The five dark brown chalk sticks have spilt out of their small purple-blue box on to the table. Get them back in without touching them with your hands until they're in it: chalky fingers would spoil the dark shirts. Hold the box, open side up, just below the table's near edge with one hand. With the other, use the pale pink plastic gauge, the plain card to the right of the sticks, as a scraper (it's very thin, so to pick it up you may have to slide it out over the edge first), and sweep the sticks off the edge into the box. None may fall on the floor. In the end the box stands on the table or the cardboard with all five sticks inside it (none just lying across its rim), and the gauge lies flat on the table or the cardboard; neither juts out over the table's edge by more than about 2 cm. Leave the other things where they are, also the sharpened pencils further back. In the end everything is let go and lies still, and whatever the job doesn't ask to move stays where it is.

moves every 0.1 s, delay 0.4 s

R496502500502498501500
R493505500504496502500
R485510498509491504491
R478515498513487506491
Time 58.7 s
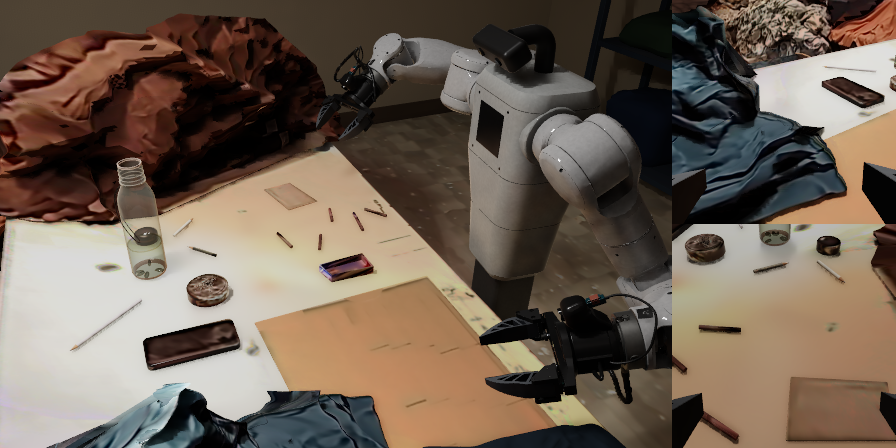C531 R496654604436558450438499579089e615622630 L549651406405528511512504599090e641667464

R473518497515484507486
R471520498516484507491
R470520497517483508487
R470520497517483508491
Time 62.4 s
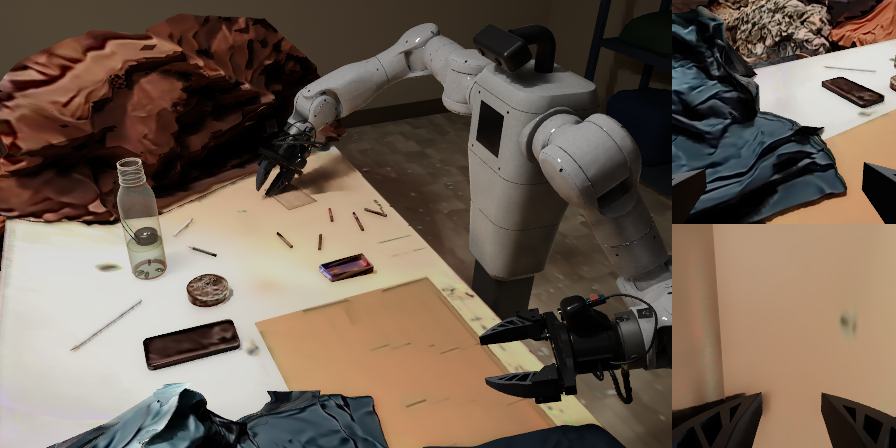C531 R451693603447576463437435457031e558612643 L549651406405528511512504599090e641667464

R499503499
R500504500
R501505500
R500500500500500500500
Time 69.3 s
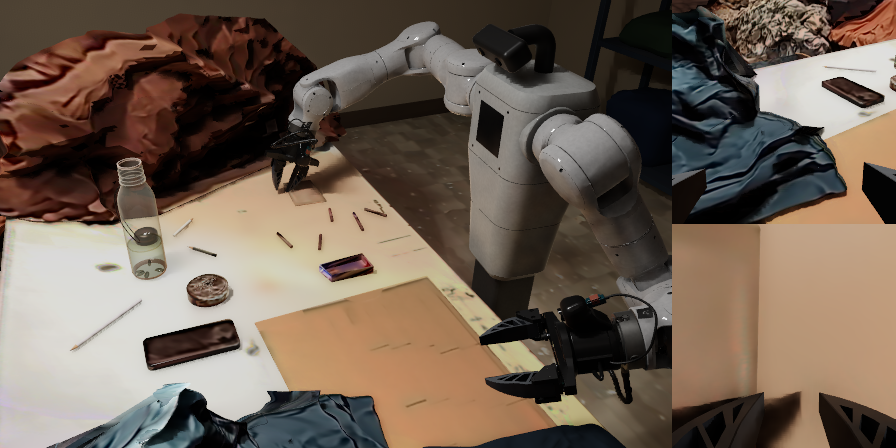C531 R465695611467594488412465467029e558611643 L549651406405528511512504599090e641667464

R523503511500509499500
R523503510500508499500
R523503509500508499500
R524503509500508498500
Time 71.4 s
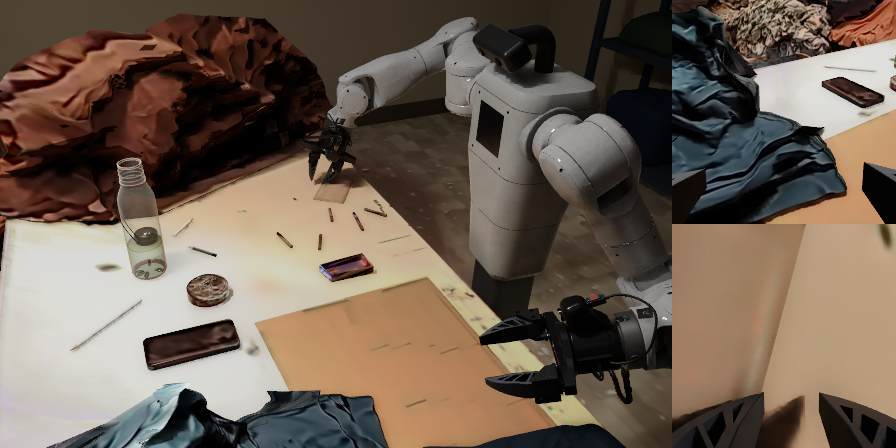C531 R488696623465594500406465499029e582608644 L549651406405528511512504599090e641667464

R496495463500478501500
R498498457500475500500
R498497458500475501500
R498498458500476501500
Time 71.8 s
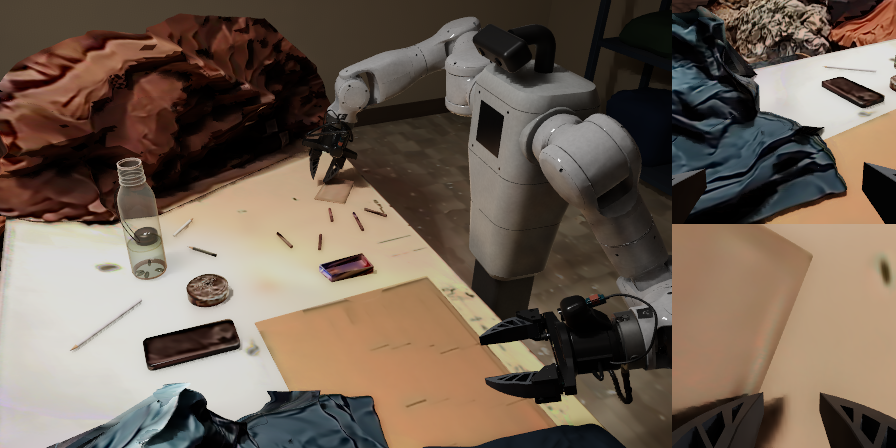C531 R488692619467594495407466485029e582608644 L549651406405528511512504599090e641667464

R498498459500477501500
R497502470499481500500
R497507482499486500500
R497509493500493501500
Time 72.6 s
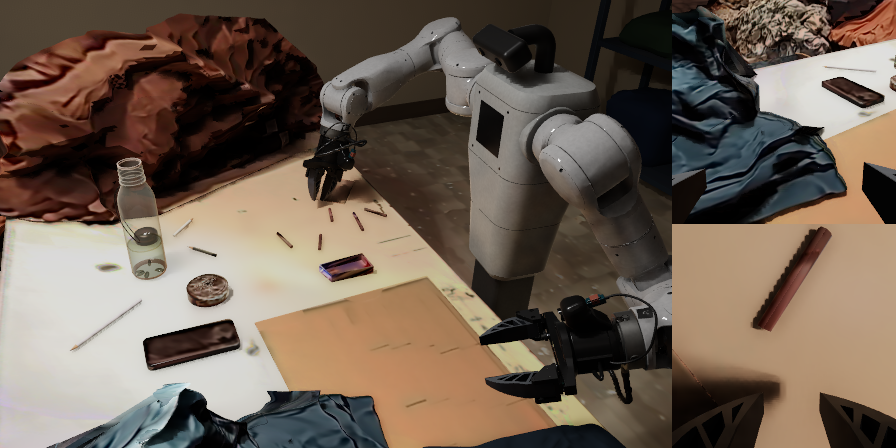C531 R488693592475594477431466436029e570609644 L549651406405528511512504599090e641667464

R500500500
R500500500
hold
hold
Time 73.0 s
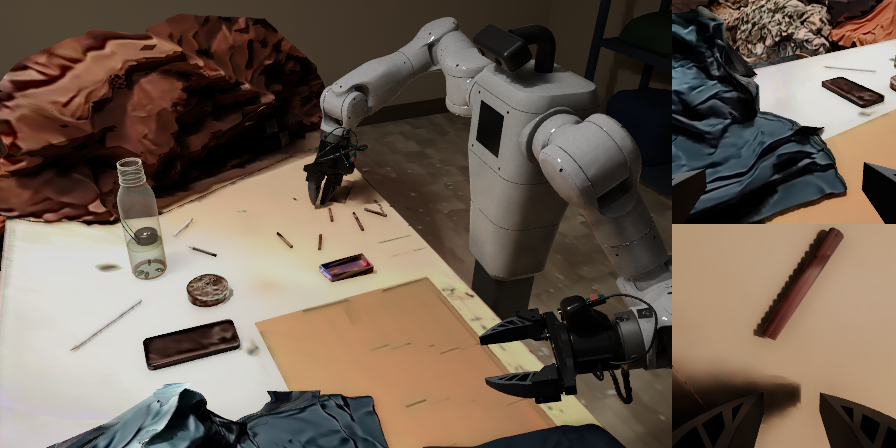C531 R488696592475594476432465435029e569609644 L549651406405528511512504599090e641667464

hold
R502501504
R504501508
R504502513
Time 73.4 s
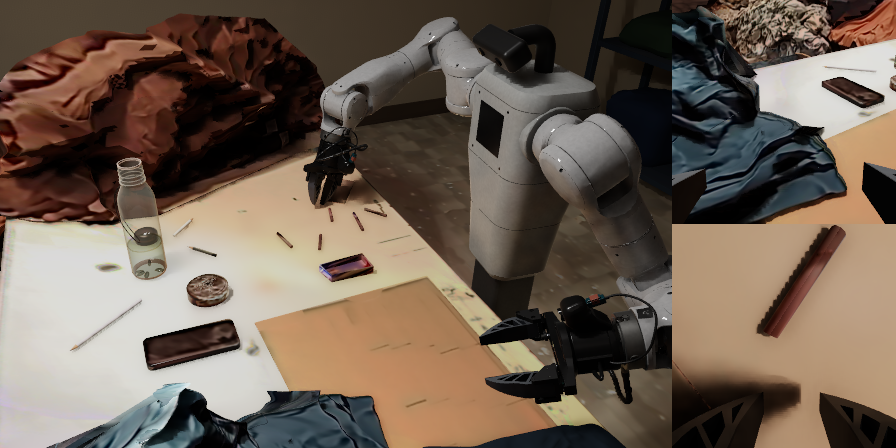C531 R488696592475594476432466435029e570609644 L549651406405528511512504599090e641667464

R504502515500502500500
R503502521501504499500
R503502525501506499500
R503502528501507500500
R504502528500507500500
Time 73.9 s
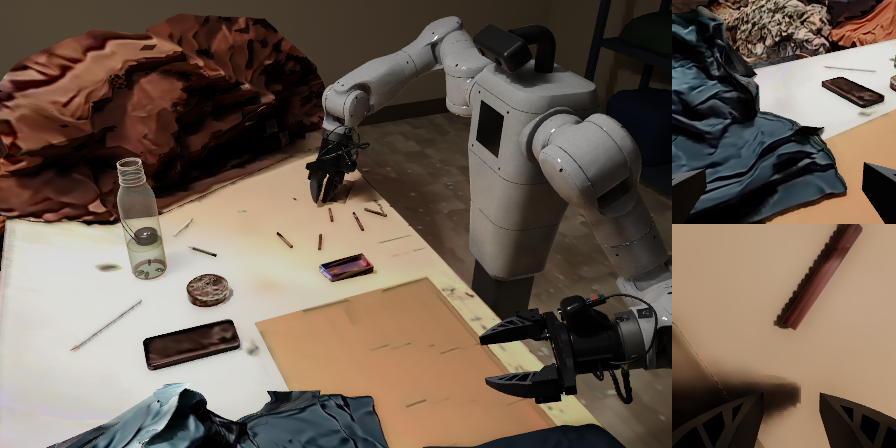C531 R489696596474593475432465436029e573608644 L549651406405528511512504599090e641667464

R505502528500507499500
R506502528501507499500
R508502527501506499500
R509502527501506499500
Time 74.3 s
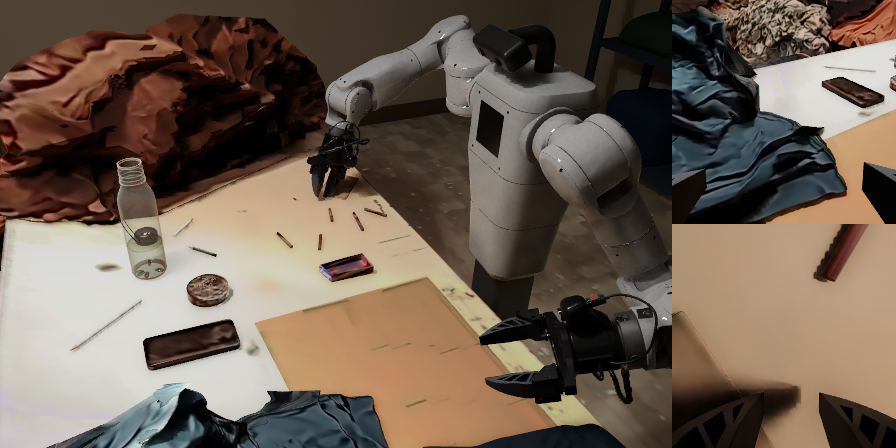C531 R490696604473593477428464441029e578607644 L549651406405528511512504599090e641667464

R500500500500500500500
R500500500500500500500
R500499495
R500499499
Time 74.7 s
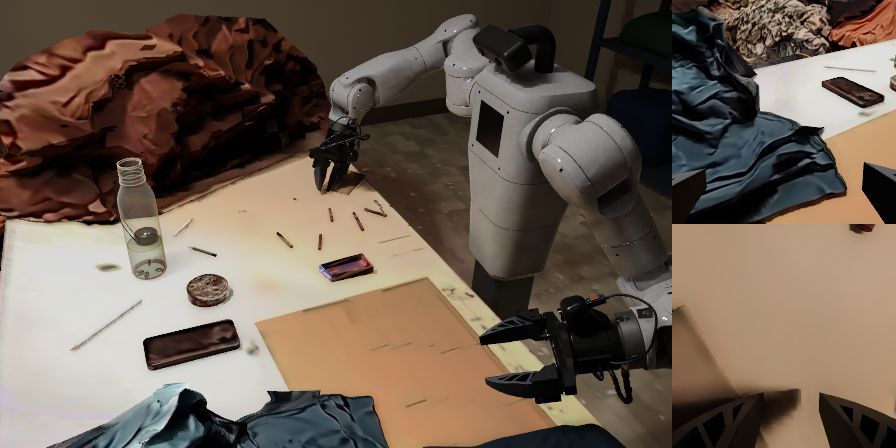C531 R492696611472594479424465445029e581607644 L549651406405528511512504599090e641667464

R498499496
R498499496
R498499498
R498499498
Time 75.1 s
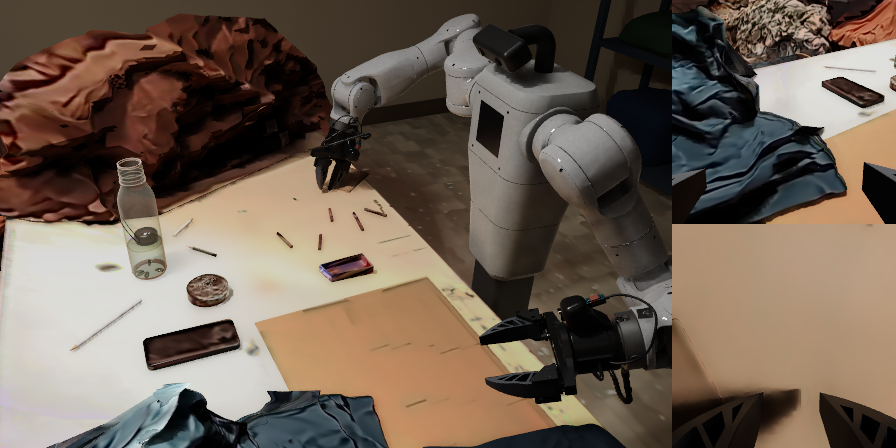C531 R492696612472594479423465446029e583606644 L549651406405528511512504599090e641667464

R499499498
hold
hold
hold
hold
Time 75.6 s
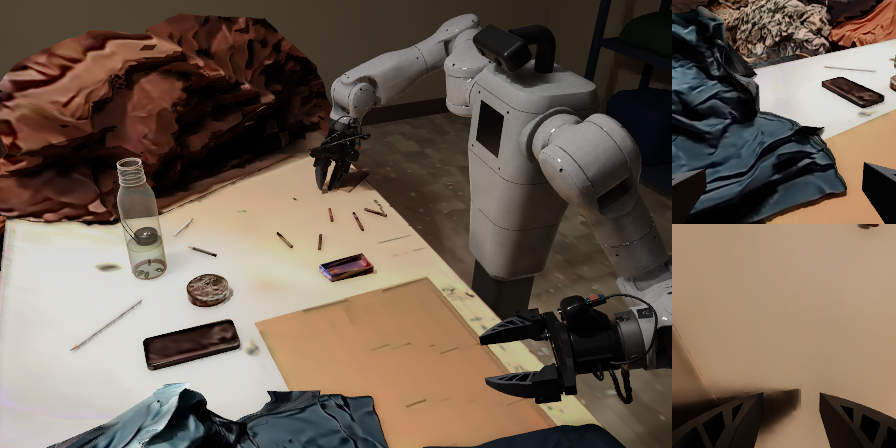C531 R492696611472594479423465446029e582607644 L549651406405528511512504599090e641667464

R501500503
R502501506
R504501509
R506501511
R507501512
R507501512
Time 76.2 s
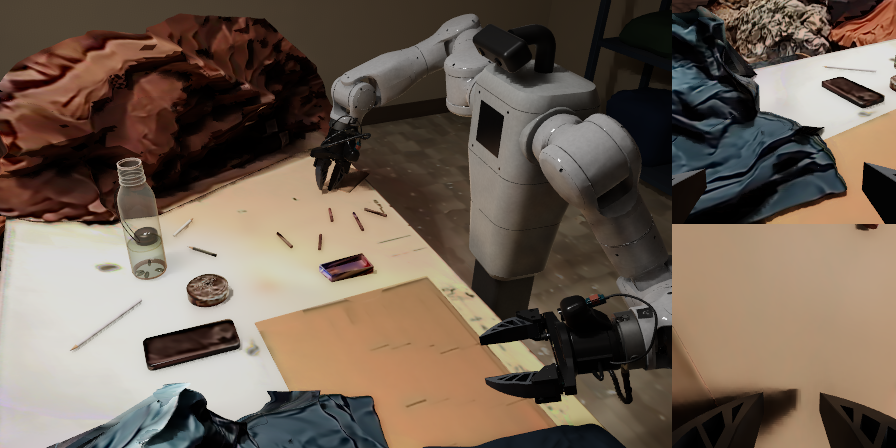C531 R492695611472594479424465446029e583606644 L549651406405528511512504599090e641667464

R507502512
R507502513
R505495509
R502488505
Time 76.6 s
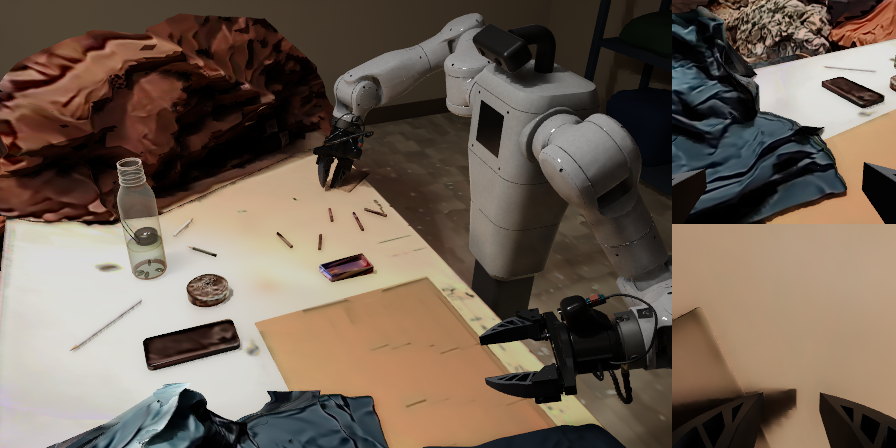C531 R494695615472593478424464446029e585606643 L549651406405528511512504599090e641667464

R503483503499504503500
R507481504499507506500
R516487509498513509500
R521491510496517513500
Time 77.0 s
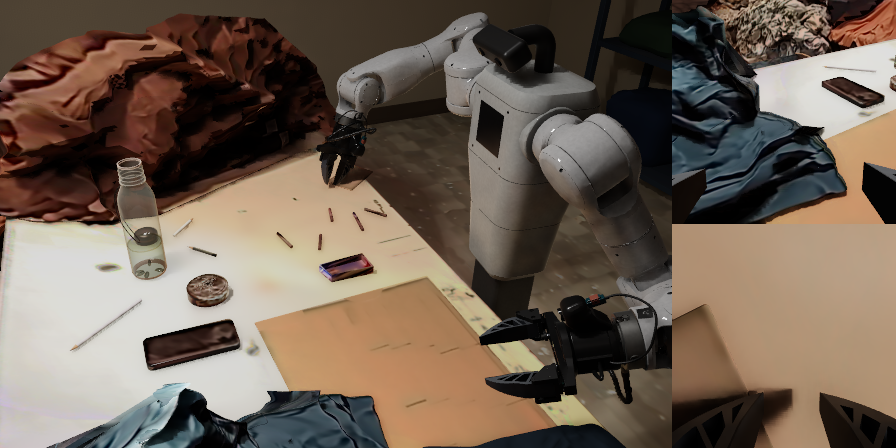C531 R496694618472594479423465446029e589605643 L549651406405528511512504599090e641667464

R527496512496519513500
R528496513496520513500
R527495512495520513500
R527495512495520513500
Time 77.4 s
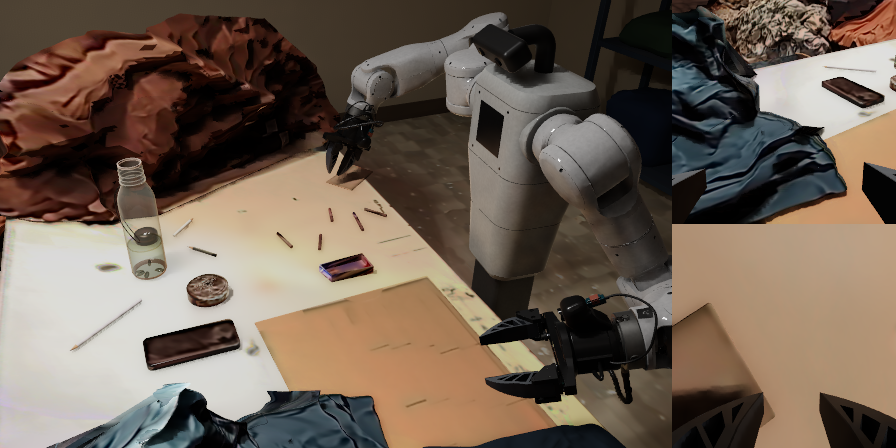C531 R499688621459589481421455458029e601605638 L549651406405528511512504599090e641667464

R525496511496518513500
R524497510496517512500
R518498507497513508500
R512499505498508504500
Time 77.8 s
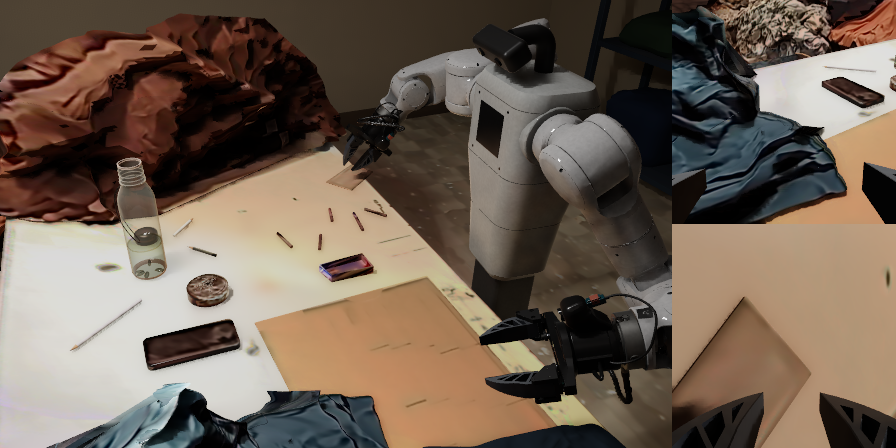C531 R509685626438578491424437483029e623605625 L549651406405528511512504599090e641667464

R505499502499503502500
hold
hold
hold
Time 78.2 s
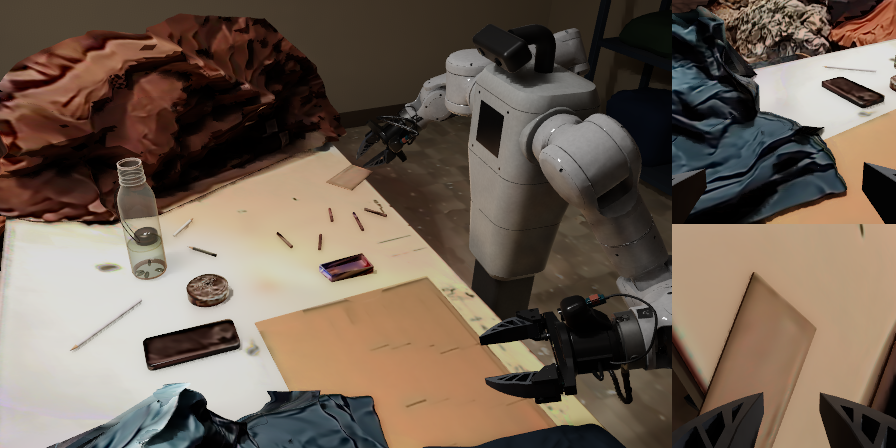C531 R518684630426567502433426502029e635607610 L549651406405528511512504599090e641667464

R503501502500500504500
R505502505501500507500
R514506512501502514500
R519506515500502521500
R525510519499503523500
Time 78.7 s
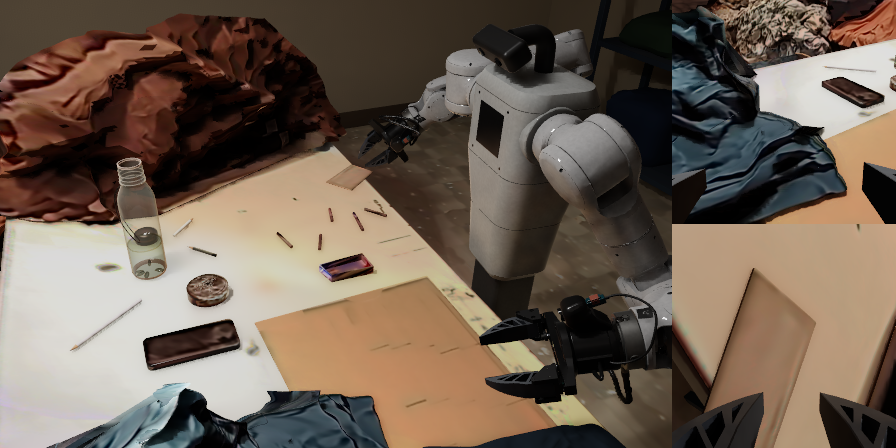C531 R518684630425566503434425502029e637608608 L549651406405528511512504599090e641667464

R525510520500503525500
R523517519501503525500
R521524517500503524500
R510530510499503519500
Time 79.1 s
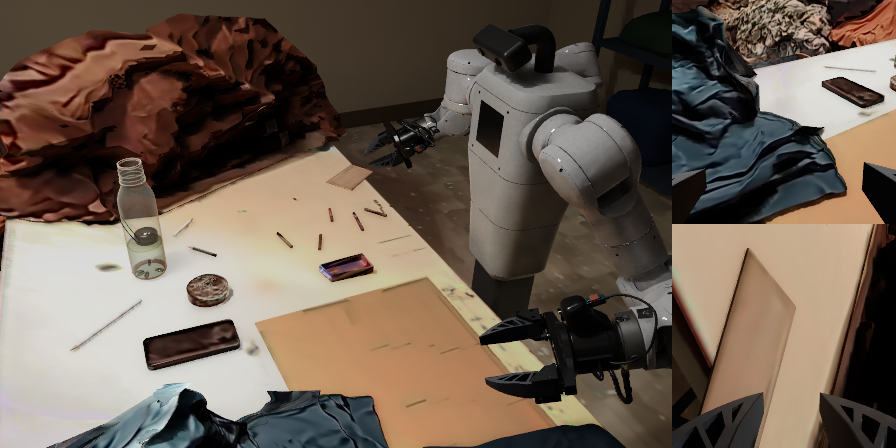C531 R523684634411545503455411501029e640615599 L549651406405528511512504599090e641667464

R499534504500502513500
R484521498500500507500
R476509497
R475500497
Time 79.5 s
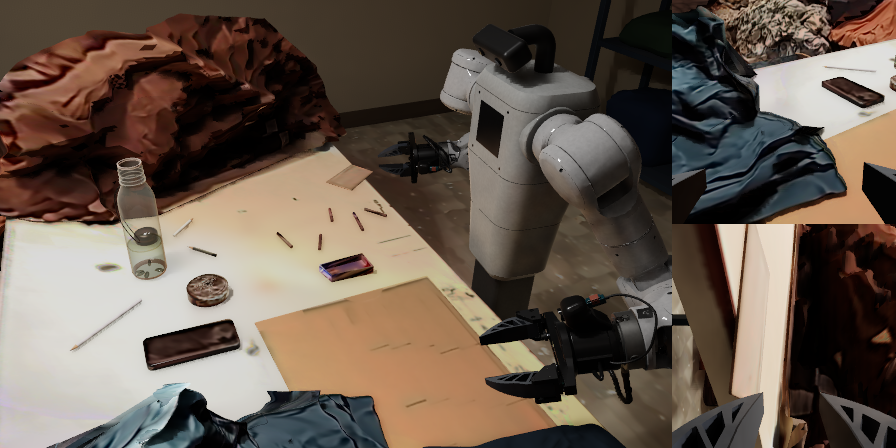C531 R531690640401510506490400500029e639632593 L549651406405528511512504599090e641667464

R477499496
R487499498
R496499499
hold
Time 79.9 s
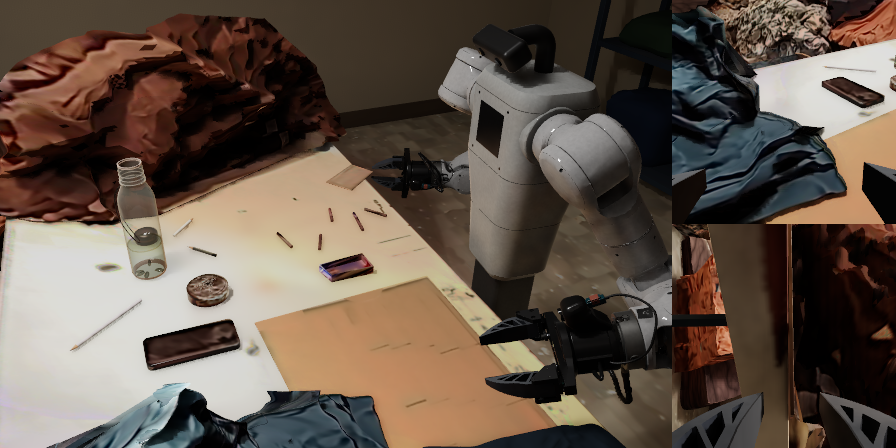C531 R525697640400501507499400500029e633643594 L549651406405528511512504599090e641667464

hold
R500500500500501500471 L496501504501501499500
R500500500500501500471 L493501509501502499500
R500501500500500500484 L483502521502505497500e514489493
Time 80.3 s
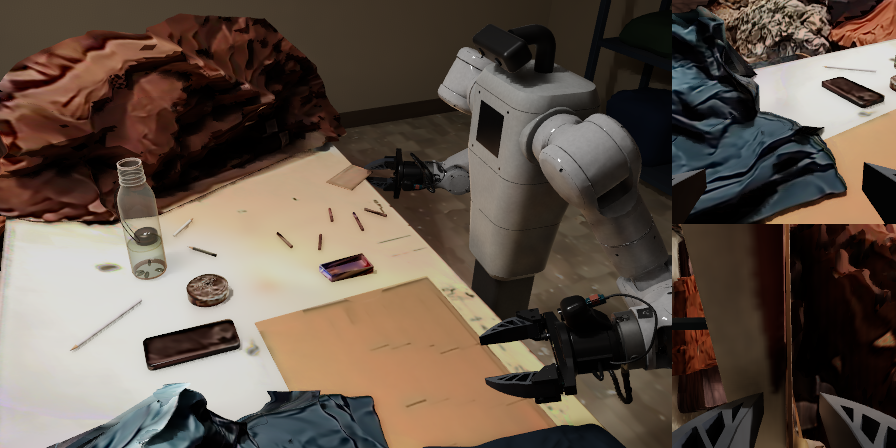C531 R520697639400500507500400500029e632645595 L549651406405528511512504599090e641667464

L474503530504508495500e517485486
L466507544506512492492
L460507551507513491492
R500493500 L456505554507514492491
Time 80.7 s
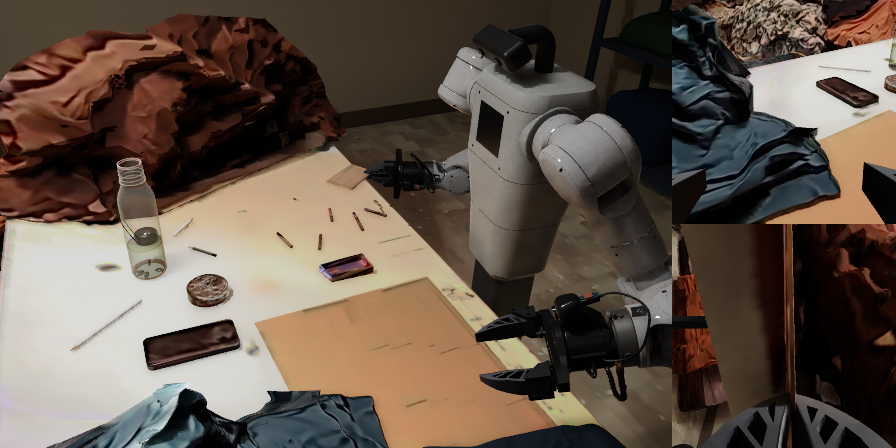C531 R520697639400500507500400500002e632645595 L547651409405528513514502599090e641666463

R500487500 L455504554507515492494e483497458
R499477496500499497499 L455503554507515493492e475497455
R498470491500497493499 L456504555506515492495
R495465483500493487499 L457503553506515492493
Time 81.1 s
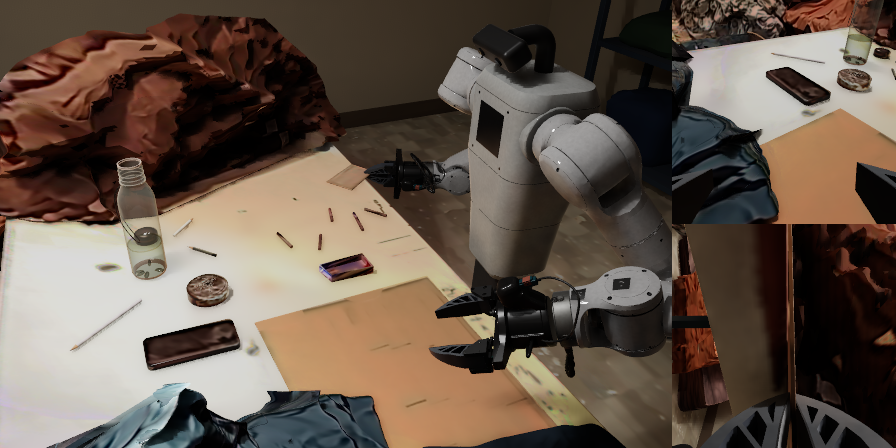C531 R520696639400500507500400500002e633643595 L530654429413538533530488594080e641663453

R492466477500491481499 L458501553506515493494
R490470473500490480499 L462502550504513494492
R490476472500489480499 L468507548501513493495
R490484473500489479499 L473507547500513493493
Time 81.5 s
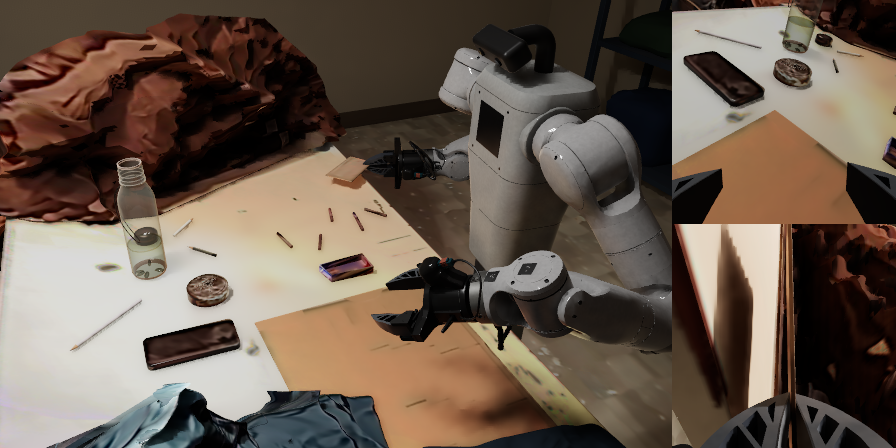C531 R519688637400509504491400501002e636636596 L515657448425543551544474586072e631662438

R490489473500490479499 L476506545498513494494e450477471
R490490473500490479499 L482507543495513495492
R490490473500489479499 L487507541493512495494
R490489473501488480499 L494507540492512496492e457473485
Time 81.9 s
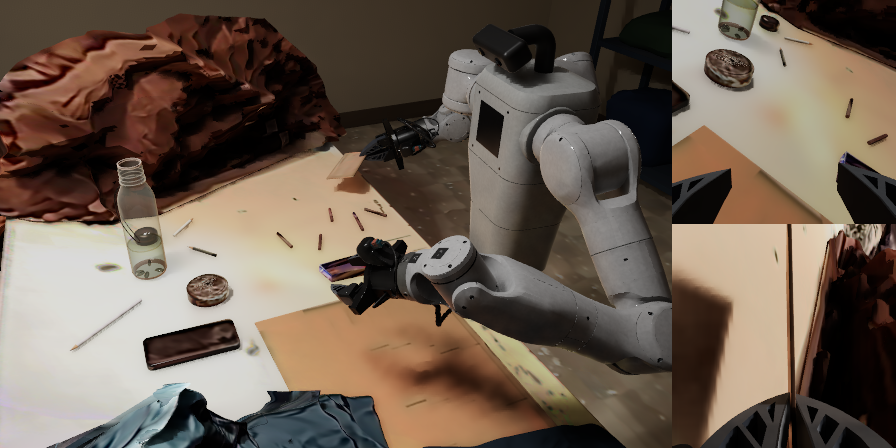C531 R516678627408538491461408500002e639616602 L500659470441546567556463574063e613657423

R490489473501489480499 L498509537489512497495
R490491474500489480499 L505510535486511499493
R490492474500489479499 L512510535485511500494
R489493475500490479499 L521510533482512500492e463457493
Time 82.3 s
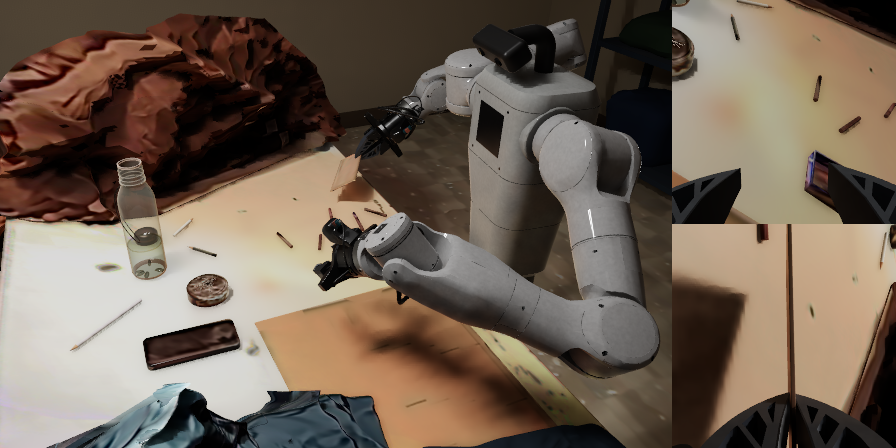C531 R513675616427565478435424495002e631601615 L495664489459554573565462565053e594649415

R488494474500489480499 L525512530480511501495e461452497
R488497475499489480499 L527511530479512502493
R488499475499489480499 L529512531478513502495
R488501474499490480499 L530513532478513503492
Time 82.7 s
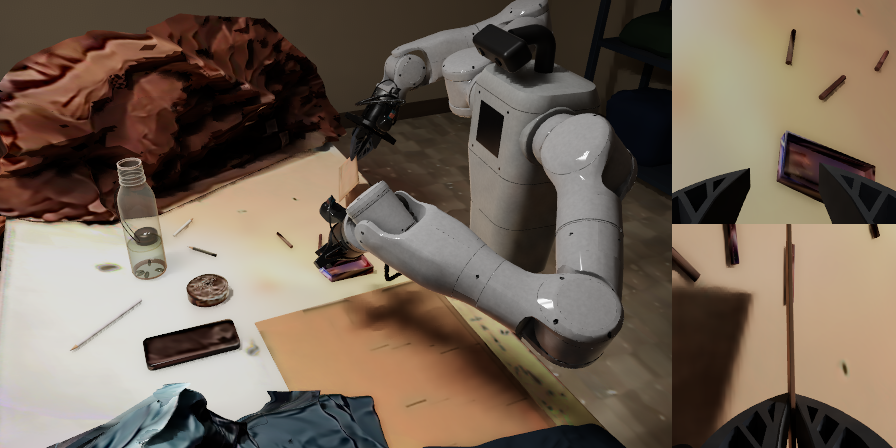C531 R510672605455583469415449486002e614592629 L499670503472570566574471561044e578637412

R488503473499490480499 L530513531479513503494
R488506473498490480499 L524516527484511501495e455470539
R488507472498491480499 L515520522488509500500e464475537
R490510476498492482499 L504520512492506499500
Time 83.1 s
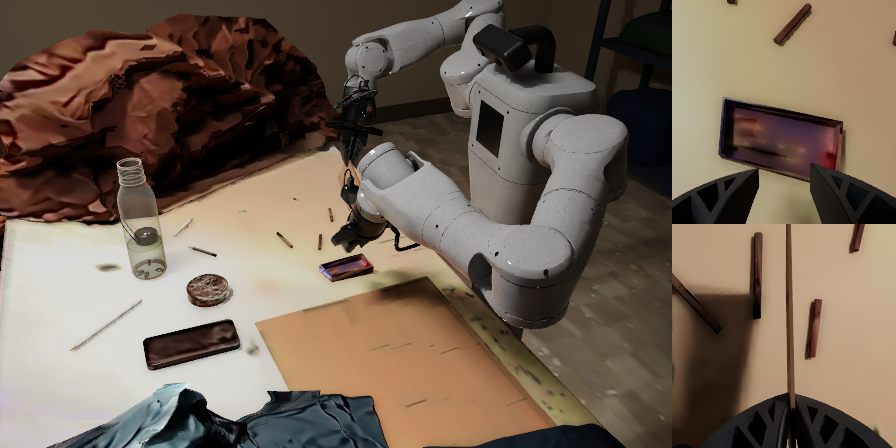C531 R507671595488592463407477473002e588593640 L510677515480587546583489555035e561620415

R490512478498493485499 L499519508496504498500
R494515488499496492499 L499512503
R496517494 L502505501e496480506
R500511500 Le497478504
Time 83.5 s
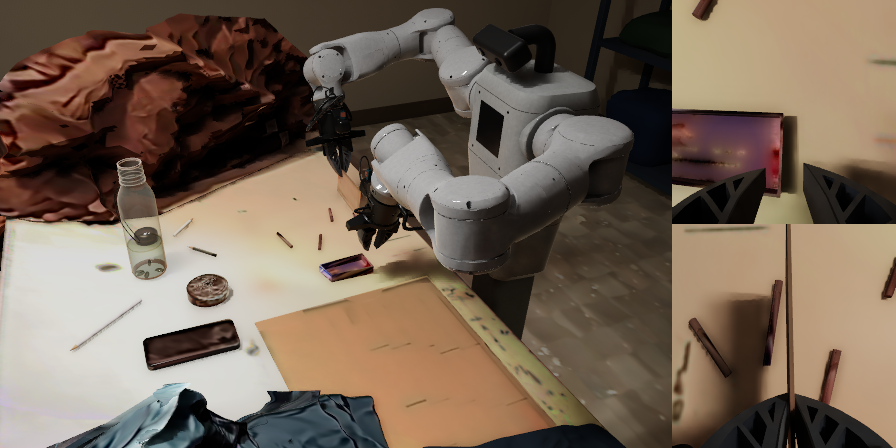C531 R504674585521590463408505461002e562603643 L519684525485594530589500545029e544609428

R501504500 L497498497
hold
hold
hold
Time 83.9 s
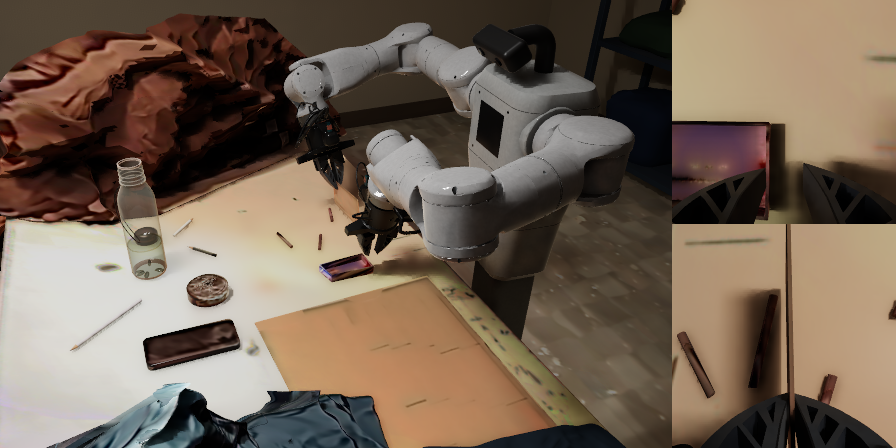C531 R501680581531587463411513456002e550610640 L519688527488595528590499543029e542608432

hold
L499501501
R500501500 L498502501
R500502500 L497502501e498484506
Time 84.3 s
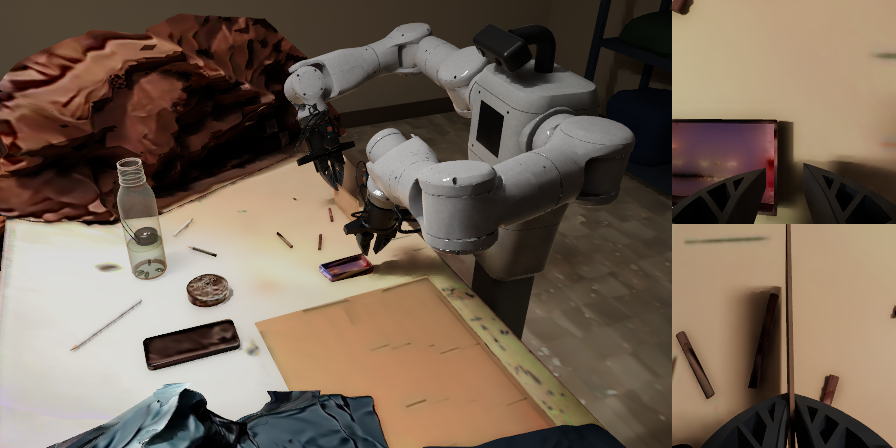C531 R502680581531587463411513456002e550611640 L518688526487595528590500543029e541605433

R500502500 L497503501e497478508
R500502500 L495501499499501501500
R499502500 L495501500
R500503500 L496502501500501501500e498483508
R500503500 L497503501e498478510
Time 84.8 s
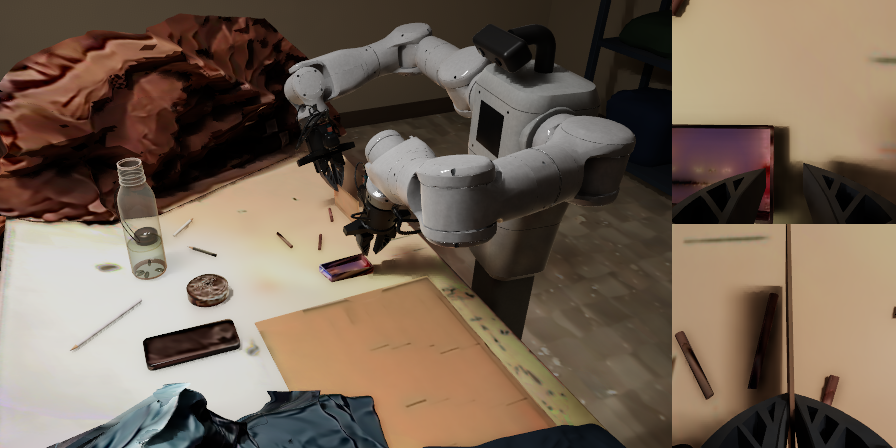C531 R502680581531587463411513456002e550611640 L518689527488595528590499543029e541603434

R500502500 L495501498
R500502500 L495501499499501501500
R500502500 L497502501500501500495e499488508
R500502500 L498503501500501500495e498485509
